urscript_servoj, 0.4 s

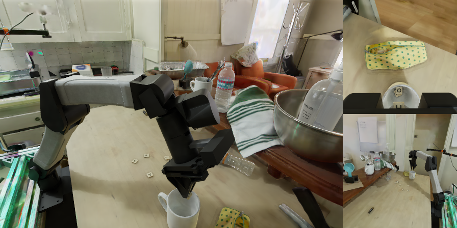R joints -48 125 131 -67 11 17, 313 -375 133, 18 -48 -86, -92 -38 2, 15. Camera 125 -590 488, 48 74 -47, 85 -53 3
servoj([-0.8350, 2.1760, 2.2895, -1.1773, 0.1927, 0.2891])
rq_move(204)

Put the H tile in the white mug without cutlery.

servoj([-0.8601, 2.1586, 2.1077, -1.0366, 0.1356, 0.2416])
rq_move(226)
